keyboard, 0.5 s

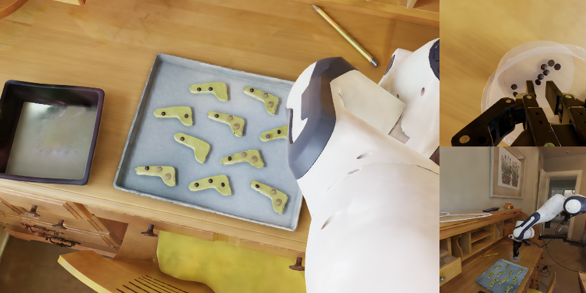R 229 822 322, -6 99 13, -91 0 -42, 16. Camera 843, 0 93 36, 100 0 0

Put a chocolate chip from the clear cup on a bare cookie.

> f1
